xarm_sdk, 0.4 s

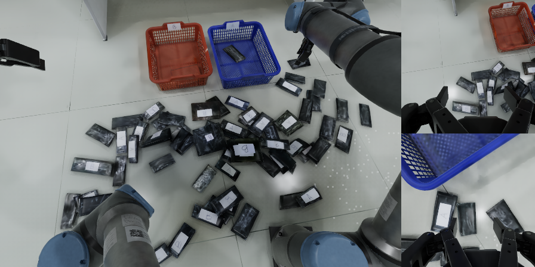R 737 -429 107, 3 5 -100, 93 -36 1, 62. L 369 368 442, 48 3 -87, 2 -100 -2, 88. Camera 75 1 753, 42 0 -91, 0 -100 1
right.set_servo_cartesian([737.0, -428.6, 107.1, 179.4, -3.2, 68.8])
right.set_gripper_position(597)
left.set_servo_cartesian([368.7, 367.7, 441.7, -178.7, -29.0, 0.6])
left.set_gripper_position(850)

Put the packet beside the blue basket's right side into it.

right.set_servo_cartesian([703.2, -482.7, 48.1, 180.2, 0.0, 71.8])
right.set_gripper_position(599)
